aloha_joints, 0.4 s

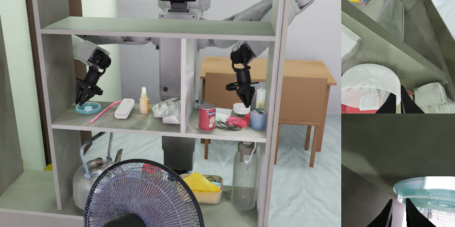R joints -81 -76 86 124 48 21 82, 545 -366 430, 53 -35 -77, 34 92 -19, 16. L joints -22 125 11 -128 -4 7 57, 480 345 434, 33 21 -92, -65 76 -6, 6. Camera 2165 284 1066, -92 -14 -37, -16 99 0
[-0.388, 2.180, 0.196, -2.228, -0.062, 0.127, 0.991, 0.06, -1.418, -1.319, 1.506, 2.164, 0.830, 0.374, 1.427, 0.18]

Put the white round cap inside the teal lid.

[-0.300, 2.189, 0.240, -2.340, -0.100, -0.019, 0.977, 0.00, -1.455, -1.350, 1.470, 2.214, 0.764, 0.417, 1.441, 0.18]
